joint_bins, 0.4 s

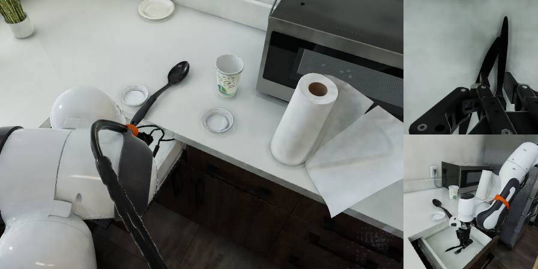R joints 16 36 20 -119 -26 151 -36, 455 347 -132, -1 -1 -100, -100 -1 1, 26. Camera 164 -146 794, 49 30 -82, 52 -85 0

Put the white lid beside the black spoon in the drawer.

118 103 142 121 142 110 119 76
